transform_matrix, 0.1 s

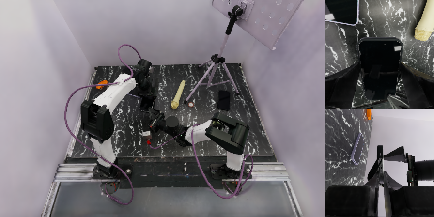R 289 110 136, 54 83 -12, 2 12 99, 8. L 387 119 142, 38 -18 -90, -17 -98 13, 75. Camera -122 23 851, 51 2 -86, 0 -100 -2
right matrix: -0.839 0.023 0.544 0.289 0.542 0.125 0.831 0.110 -0.049 0.992 -0.117 0.136; gripper: 0.008
left matrix: 0.908 -0.168 0.385 0.387 -0.103 -0.978 -0.182 0.119 0.407 0.126 -0.905 0.142; gripper: 0.075

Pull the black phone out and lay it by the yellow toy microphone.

right matrix: -0.839 0.017 0.545 0.289 0.543 0.106 0.833 0.111 -0.044 0.994 -0.098 0.149; gripper: 0.000
left matrix: 0.910 -0.161 0.382 0.386 -0.097 -0.979 -0.181 0.119 0.403 0.127 -0.906 0.137; gripper: 0.034
